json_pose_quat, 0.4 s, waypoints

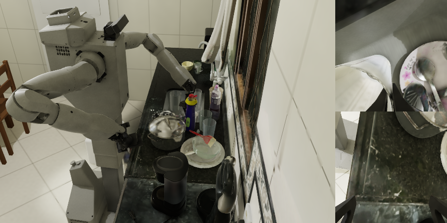R 266 -304 197, 20 54 -82, 92 17 34, 89. L 480 319 -5, -6 -30 -95, -93 36 -5, 6. Camera 646 -1518 1281, -14 81 -56, 99 16 0
{"right": {"position": [0.266, -0.304, 0.197], "rotation": [0.087, -0.576, -0.759, -0.291], "gripper": 0.089}, "left": {"position": [0.480, 0.319, -0.005], "rotation": [0.113, 0.553, -0.818, 0.109], "gripper": 0.006}}

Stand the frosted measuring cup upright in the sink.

{"right": {"rotation": [0.086, -0.576, -0.759, -0.291], "gripper": 0.090}, "left": {"position": [0.480, 0.319, -0.016], "rotation": [0.117, 0.552, -0.819, 0.109], "gripper": 0.000}}
